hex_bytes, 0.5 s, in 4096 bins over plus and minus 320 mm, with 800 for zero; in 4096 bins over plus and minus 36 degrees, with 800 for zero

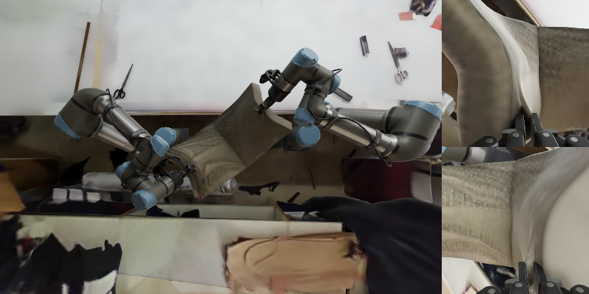R 117 916 206, -42 81 -41, 63 58 51, 10. L -220 921 -63, 36 87 35, 67 -50 55, 9. Camera 1283, -8 100 4, 100 8 0

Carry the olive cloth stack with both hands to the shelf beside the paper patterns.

7C076F8707F4808825FEE7DF7657A47EC7C7828FF0
